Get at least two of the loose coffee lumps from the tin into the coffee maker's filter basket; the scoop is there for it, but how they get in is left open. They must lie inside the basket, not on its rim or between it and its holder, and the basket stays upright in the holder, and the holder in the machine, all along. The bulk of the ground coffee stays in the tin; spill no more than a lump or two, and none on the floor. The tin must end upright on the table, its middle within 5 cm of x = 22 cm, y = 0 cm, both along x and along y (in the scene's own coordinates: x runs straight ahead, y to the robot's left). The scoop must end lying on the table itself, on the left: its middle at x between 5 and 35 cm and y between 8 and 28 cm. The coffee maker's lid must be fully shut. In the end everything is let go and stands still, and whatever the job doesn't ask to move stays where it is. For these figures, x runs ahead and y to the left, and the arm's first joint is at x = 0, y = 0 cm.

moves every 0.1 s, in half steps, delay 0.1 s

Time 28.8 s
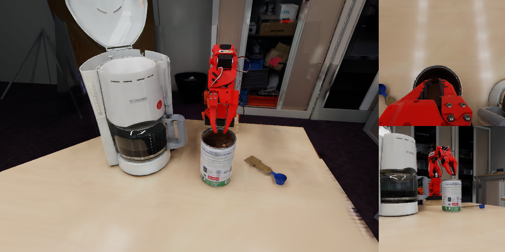C535 R514574348493583444599499487011

hold
R489478496490504501500
R478458491482508503500
R465436485474514504500
R457422482469518507500
R453416481467518507500
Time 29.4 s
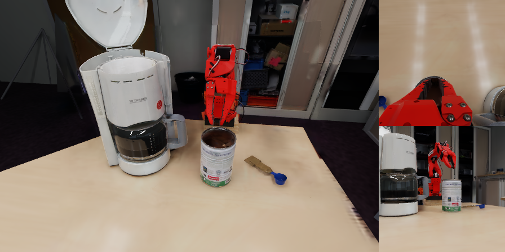C535 R509562345487571431598499481011

R451416481469518509500
R445424486471520508500
R444426490471522508500
R436436501475526510500
R427446513479530509500
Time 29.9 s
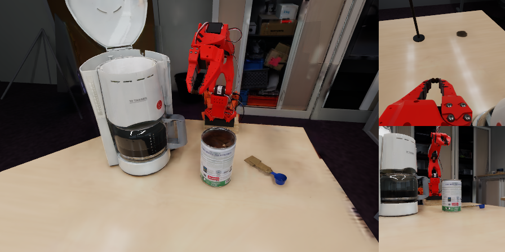C535 R496542342469548418593499464011

R427464525485530506500
R428478531491530505500
R445486524493524505500
R445492526494524503500
R436494536494528503500
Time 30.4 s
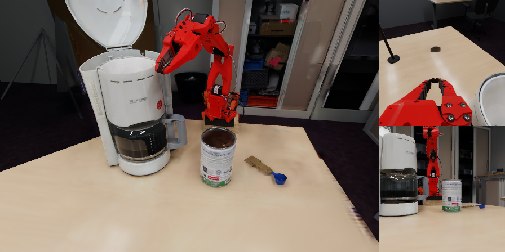C535 R480536348449540424583499444011

R442496533496526503500
R444496532497524505500
R437496538497528505500
R439496537497526505500
R446504532498522502500
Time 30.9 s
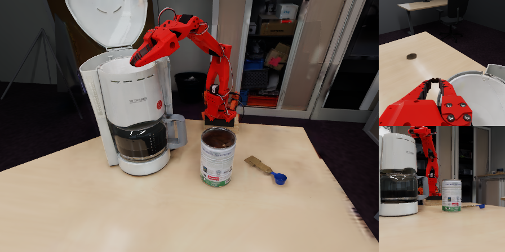C535 R466535356432536436568498427011

R452514529502520498500
R459514526502516498500
R467510523502514500500
R478506515500510500500
R482508513502508500500
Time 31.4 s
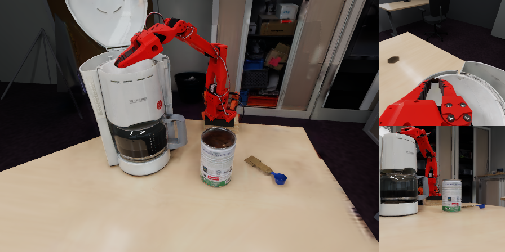C535 R458538361426538444560498420011

R482510515502508498500
R482512515502508498500
R483510511502506500500
R485510510502506498500
R486512512502506498500
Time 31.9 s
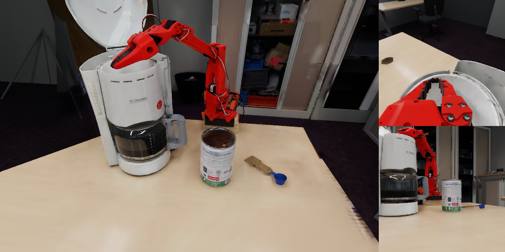C535 R455540363424539447556498417011

R486510512502506498500
R489508510
R493506505
R495502505
R495502505
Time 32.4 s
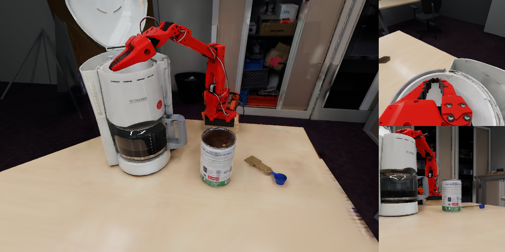C535 R454541364424540449555498416011

R495502505
R495502505
R497502505
R498502502
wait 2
R500498500500500502511
R502496498500498502511
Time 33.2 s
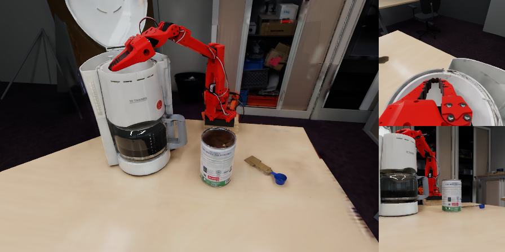C535 R453541364423540449554498416012

R513478508495500507514
R523462519490502516508
R534448541485508524505
R539446559482512527500
R536454565481516525510
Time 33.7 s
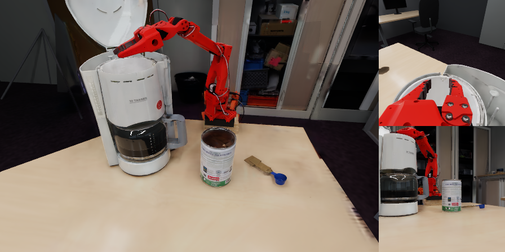C535 R459531372416523450551498414026

R529470562485518520510
R524478551488516516507
R524478551488518516511
R527476559488522518510
R521482547490518516507
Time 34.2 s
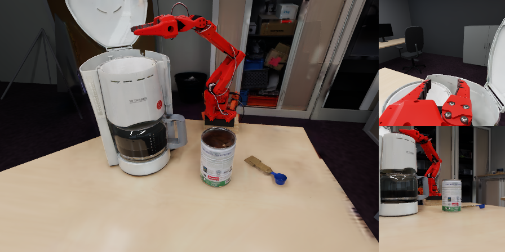C535 R465524387407503464536495407042

R519482550490520516509
R523478559490526518508
R518482542492518513506
R512486543494520511508
R512486555494528513507
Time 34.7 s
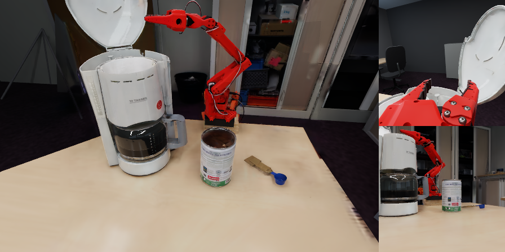C535 R469520400402489483518492402053

R510488539496520511505
R505494534497518508500
R504494538495520509500
R503494536495520509500
R502496526499514506500
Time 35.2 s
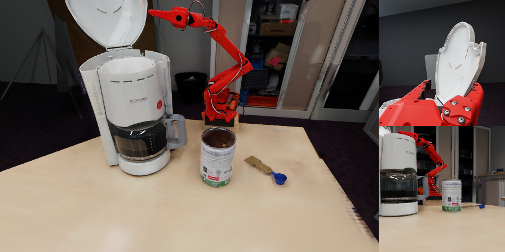C535 R471517410402480502500490401057

R501498522499512504500
R501498518498510502500
R500498516498508502500
R500498514499508504500
R500498514499508504500
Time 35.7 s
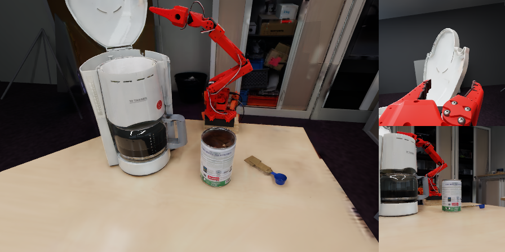C535 R471516415404476511492489401057

R500500514498508502500
R502498514498506502500
R499500508
hold
hold
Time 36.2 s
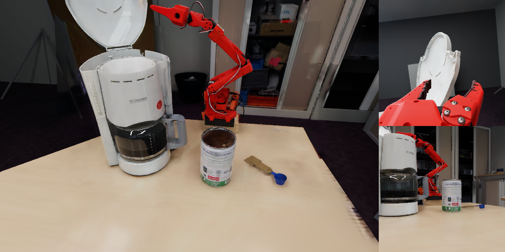C535 R471515418405474515487489401057

hold
hold
R478496503
R456490506
R443486508
R437480509
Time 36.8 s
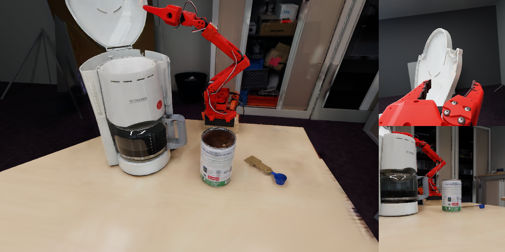C535 R463515419404476515487488402057

R458488506
R491492483515496494488
R511488464529492488488
R518492455532488485484
R523492452533486489490
